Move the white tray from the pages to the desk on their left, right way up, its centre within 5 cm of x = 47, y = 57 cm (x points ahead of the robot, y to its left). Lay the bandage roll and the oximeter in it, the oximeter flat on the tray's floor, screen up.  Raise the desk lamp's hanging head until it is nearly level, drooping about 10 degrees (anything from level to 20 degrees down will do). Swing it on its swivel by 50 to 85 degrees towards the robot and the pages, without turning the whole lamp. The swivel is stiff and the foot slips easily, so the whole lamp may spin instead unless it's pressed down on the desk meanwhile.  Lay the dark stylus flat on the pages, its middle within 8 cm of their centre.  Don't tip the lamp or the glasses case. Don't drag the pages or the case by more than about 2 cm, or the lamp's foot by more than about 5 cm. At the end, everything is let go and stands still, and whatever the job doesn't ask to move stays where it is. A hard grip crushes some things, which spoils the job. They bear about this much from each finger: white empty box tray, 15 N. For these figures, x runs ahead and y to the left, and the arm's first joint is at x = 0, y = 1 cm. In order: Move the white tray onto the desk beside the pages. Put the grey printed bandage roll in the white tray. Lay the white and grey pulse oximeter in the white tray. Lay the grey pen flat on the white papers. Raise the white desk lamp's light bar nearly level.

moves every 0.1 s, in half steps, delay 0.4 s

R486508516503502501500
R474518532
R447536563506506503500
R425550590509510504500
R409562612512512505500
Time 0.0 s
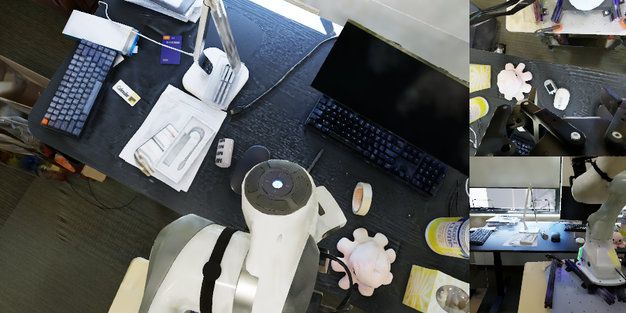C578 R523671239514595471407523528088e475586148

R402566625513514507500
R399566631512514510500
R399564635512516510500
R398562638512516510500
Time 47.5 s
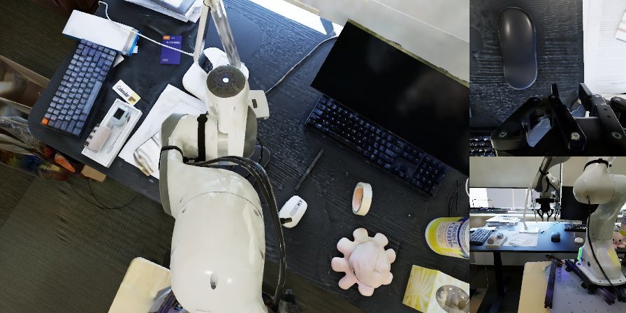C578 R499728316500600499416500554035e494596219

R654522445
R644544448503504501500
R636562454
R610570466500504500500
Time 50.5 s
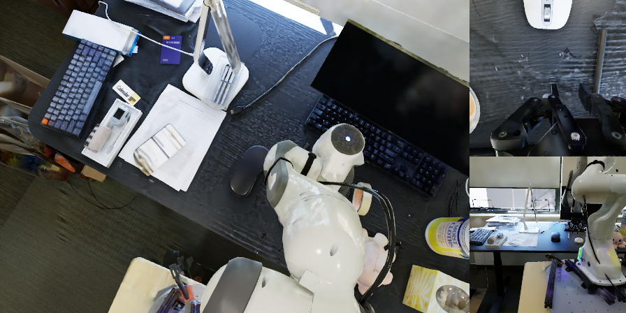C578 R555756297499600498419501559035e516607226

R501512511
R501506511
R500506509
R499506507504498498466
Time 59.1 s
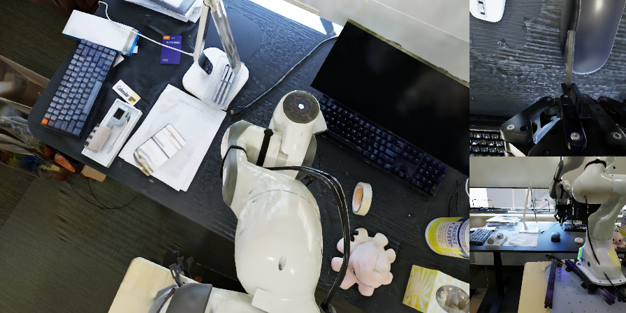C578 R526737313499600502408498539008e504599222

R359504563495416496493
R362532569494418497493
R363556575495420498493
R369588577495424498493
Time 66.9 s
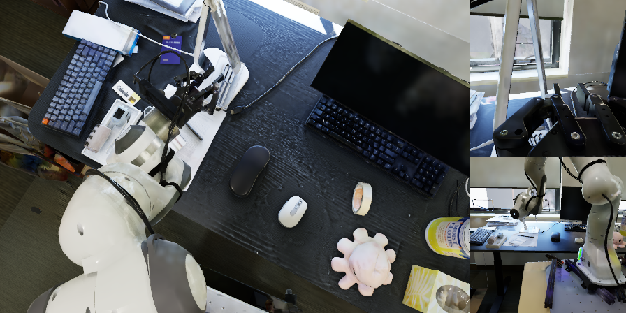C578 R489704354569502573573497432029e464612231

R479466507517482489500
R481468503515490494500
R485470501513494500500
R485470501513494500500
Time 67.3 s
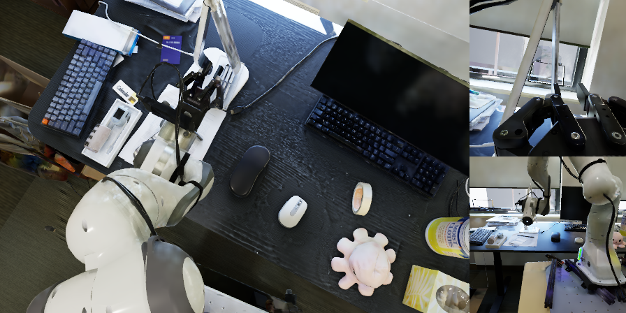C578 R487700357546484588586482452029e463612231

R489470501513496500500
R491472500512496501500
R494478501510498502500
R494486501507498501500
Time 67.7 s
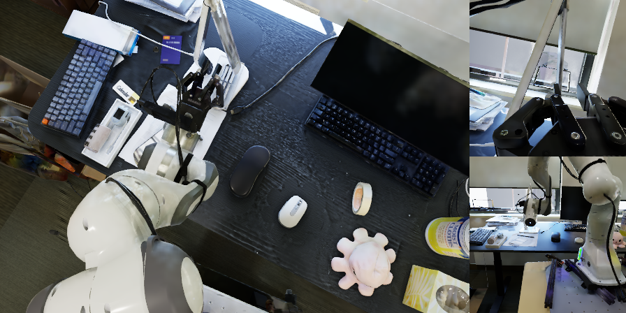C578 R486699357541481589587480456029e463612231

R498492501
hold
hold
hold
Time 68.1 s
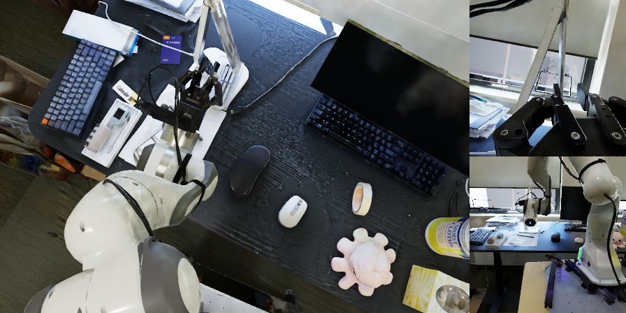C578 R485696358540478589588481456029e462612231

hold
hold
hold
hold
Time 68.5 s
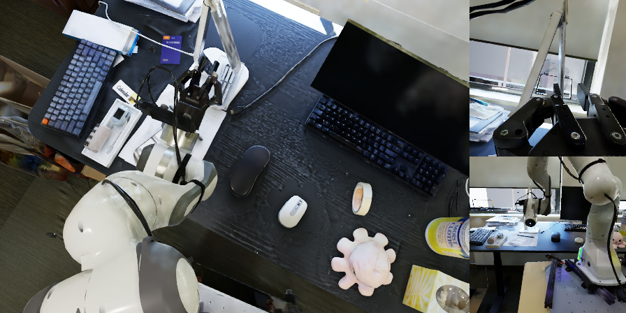C578 R485695358539476589588482456029e462613231

R511502521
R521502541
R532502562
R539506579
R542508591
R542510595
R534510588
R527510578
R521512568
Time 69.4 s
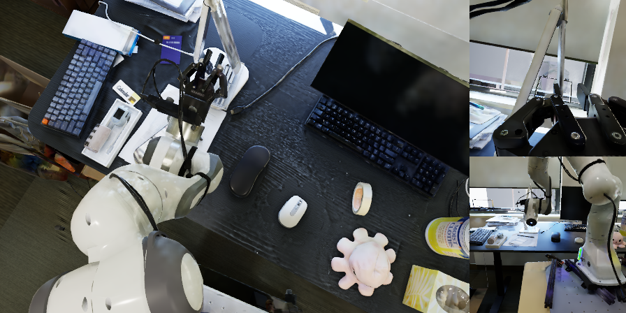C578 R489694363539474589588482456029e463615233

R518512561
R513510547
R508510537495502503500
R505508527495502503471
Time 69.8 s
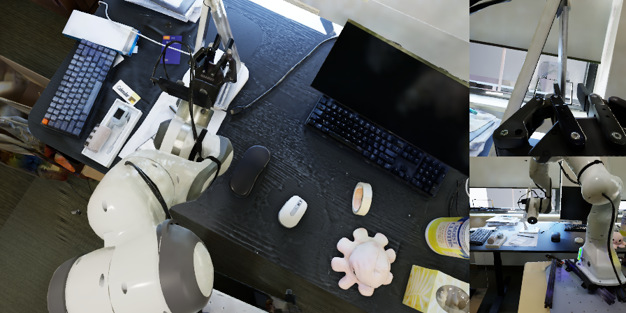C578 R494694373539474588588483456029e465619237

R502508521494502501471
R502508517494502501475
R504508516494502501484
R506506512496504500491
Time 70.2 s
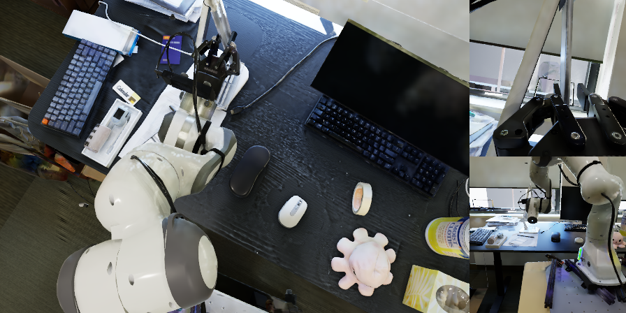C578 R496694378539474588588483456027e466622240

R506506511496504500491
R505506506496504500491
R504506503
R502506499
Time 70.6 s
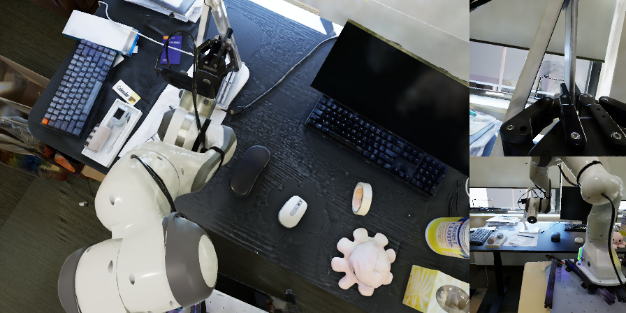C578 R495694379538475589589483457010e466623240

R501506497
R501506497
R507506496495500487491
R512506494492500471491
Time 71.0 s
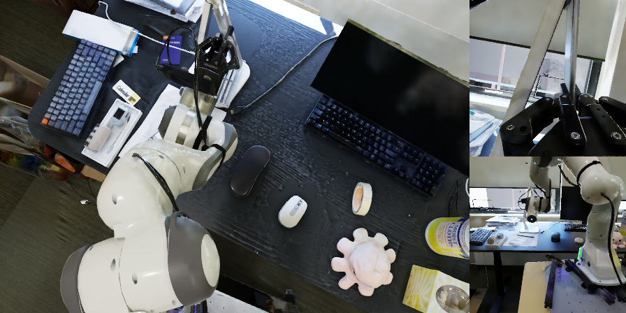C578 R496695380539476589588482456010e467623240

R525502492487498453491
R536500491482496439491
R540496486481494438491
R534496483482494444490
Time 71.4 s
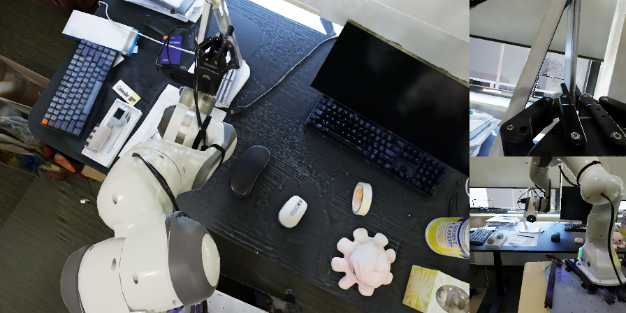C578 R496695380540476589588481456010e467623240

R525494478482494448490
R519492477483494450490e472490485
R518490475482494453490e466490482
R518488475482494453490
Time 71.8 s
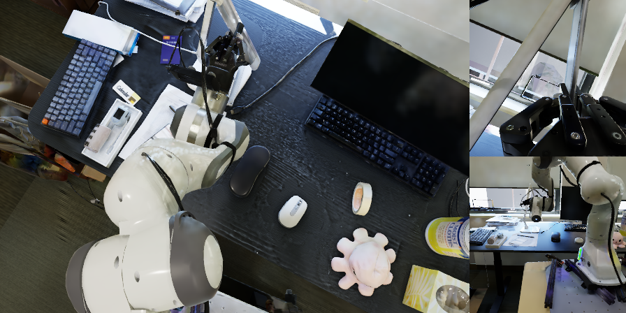C578 R503692381535473590579458456011e468623241

R518486475482494453490
R519484477481494454490
R518482477481494454490e465488480
R518480477481496454490e458490479
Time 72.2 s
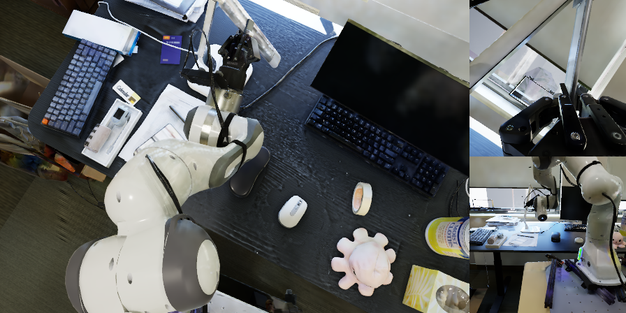C578 R508690381530471591570442459011e467623240

R513482477482496460490
R509486478484496465490
R503500480487496475490e457508486
R499512480488496481490e453516488
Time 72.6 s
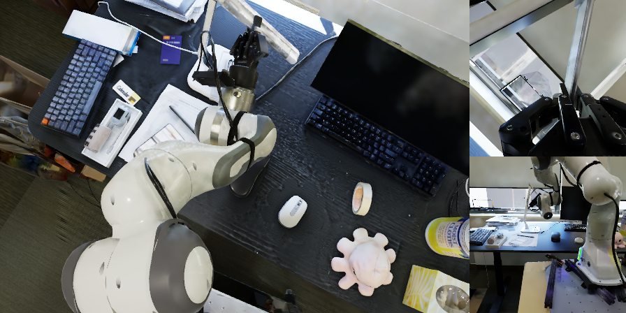C578 R513685380522471593556426463012e465622239

R494520480489496488490
R493526481491496491490
R492526480492498493490e461522493
R492526480493498495490e463518494
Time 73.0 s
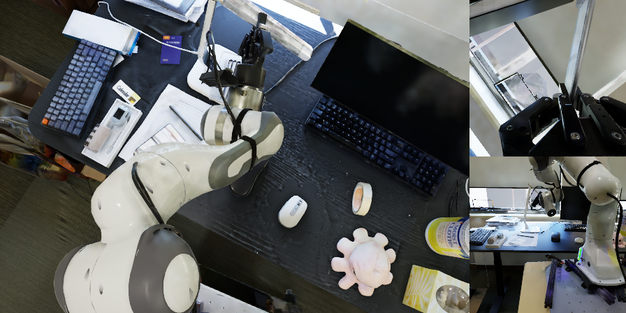C578 R515682380518472594546418467012e461623238

R493526481493498495490
R493526481493498495490
R493526481493496495490
R493526481493496495490
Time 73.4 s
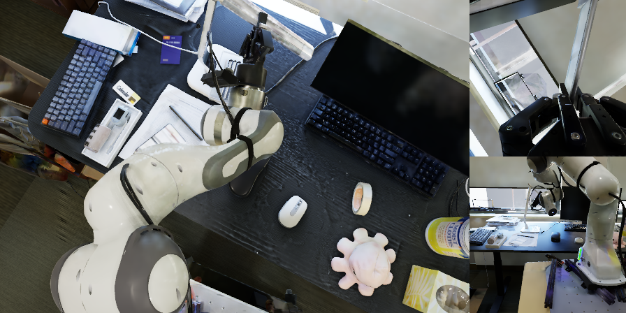C578 R515682380517473595544416468012e459624237

R493526481493496495490
R493526481493496495490
R493526481493496495490
R493526481493496495490
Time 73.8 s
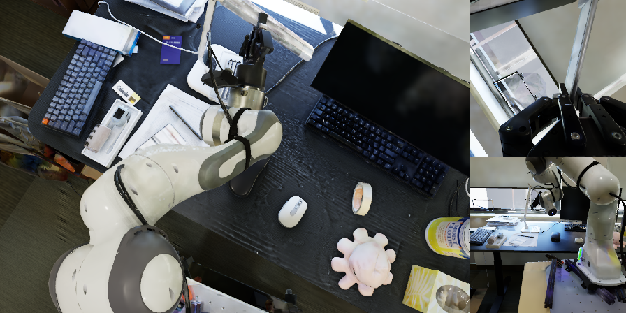C578 R515682380517473595544416468012e457625237

R493526481494496497490
R493526481494496497490
R493526481494496497490
R493538479488492495490
R495550478485488492490
R493552470483494493490e454526490
R492552463483502493490e443524482
R490552455481510494490
R490552449481514494490
R489550447481516494490
R488550446481518494490e448504468
R487550444481518494490e450502468
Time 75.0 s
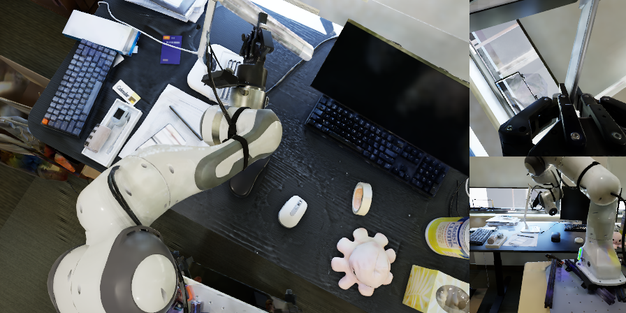C578 R515682379517474595543415469013e454626237

R485548445480518492490
R485548445482518491490
R485548445482518491490
R483548446482518491490
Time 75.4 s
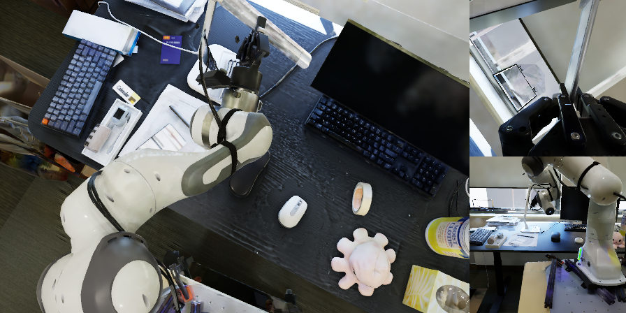C578 R514682377525476594542415467013e450627234

R482548444481518494490
R482546444481518494490
R481546442479518495490
R481544442479518495490
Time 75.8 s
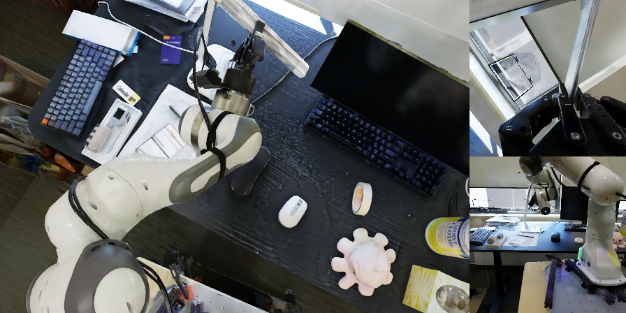C578 R513682374535478591538415465013e446626232

R480544443479518495490
R479544441480516497490
R479542441480516497490
R477542442479516498490
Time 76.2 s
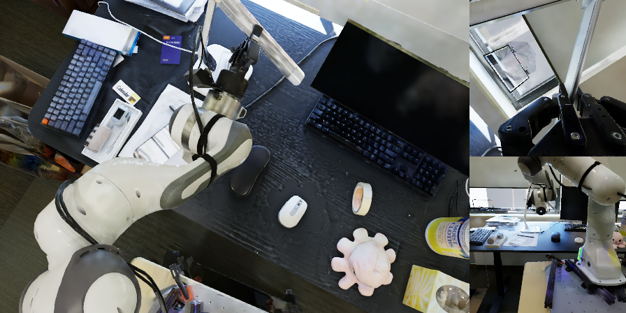C578 R512683372543479588535414463014e444626230

R478540444479516498490
R478540444479516498490
R479538446479516499490
R479538446479516499490
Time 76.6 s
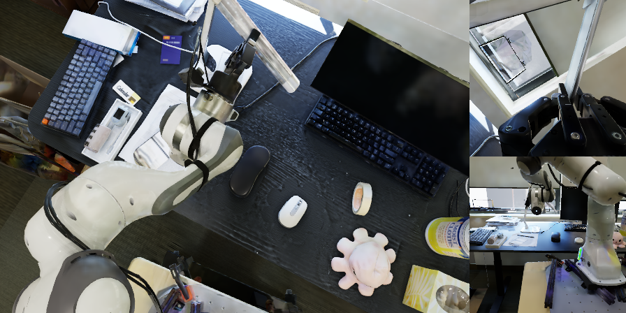C578 R511683369550480585532413461014e442626228

R478538448479516499490
R478538448479516499490
R479536450482516500490
R477536451482516500490
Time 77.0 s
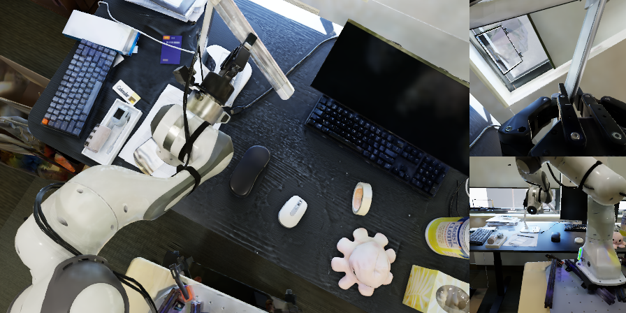C578 R509683366558482580528412460014e441624226

R478536453482516500490
R476536454482516500490
R477536456484514499490
R477536456484514499490
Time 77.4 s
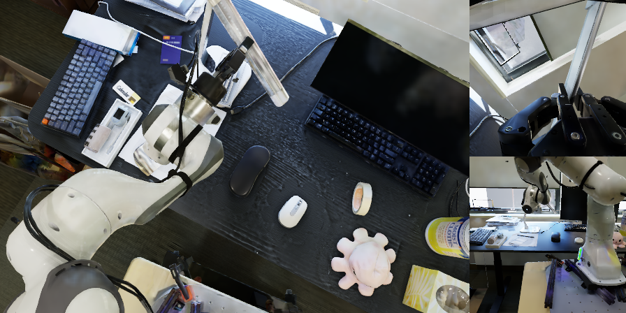C578 R508683364563484576525412460015e440624224

R475536456484514499490
R475536456484516499490
R474534457484516499490
R474534459484514499490e505480488
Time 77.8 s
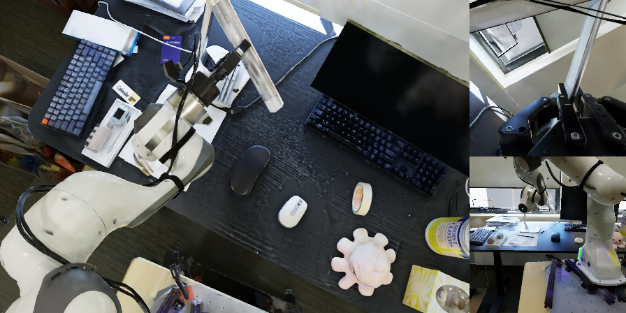C578 R506683362570486570522411460015e439623223

R475534461484514499490
R476532463484514499490
R477532465485514501490
R480530465485516501490
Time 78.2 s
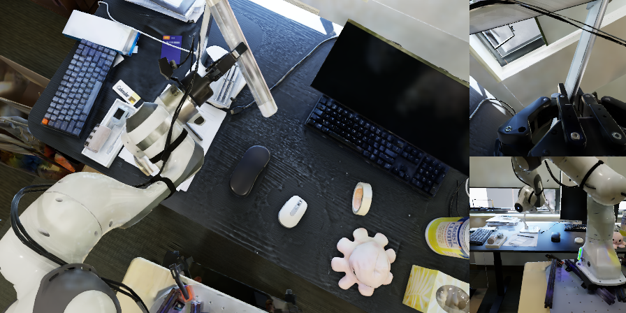C578 R504683360575487565519411460015e439623223

R481530467485516501490
R483528468485516501490
R484528470485514501490
R485528472485514501490
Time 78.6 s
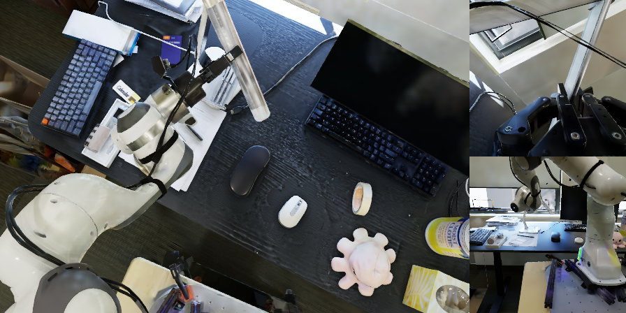C578 R501683358579488560516410460016e438623222

R485528472485514501490
R484528472485516501490
R484528474485516501490
R493518481488506499490
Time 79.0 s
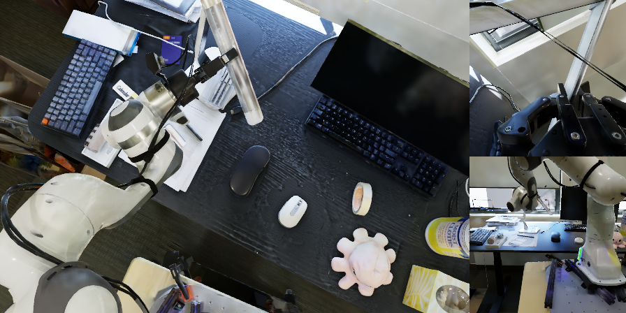C578 R499683356583489554514409460016e438623223

R503508487492496497490
R505508488492494497490
R505508488492494497490
R505508488492494497490
